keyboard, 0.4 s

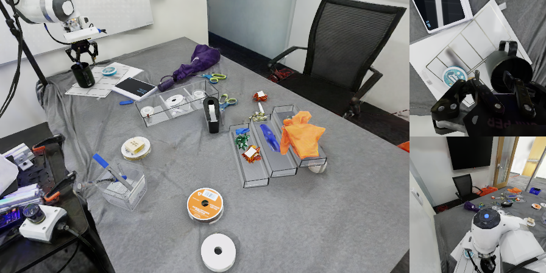R -585 510 1085, -1 100 -1, -82 -2 -57, 55. Camera 613, -3 68 73, 100 5 0

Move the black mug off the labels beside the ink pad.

-
